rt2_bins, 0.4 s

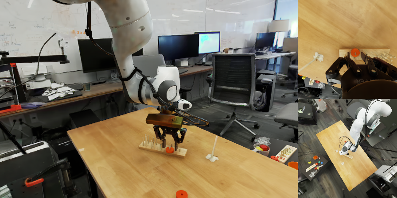R 628 185 35, 1 0 -100, -53 85 0, 46. Camera 203 -350 467, 50 81 -30, 84 -54 -5

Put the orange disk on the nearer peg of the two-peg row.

0 122 126 162 127 128 128 0
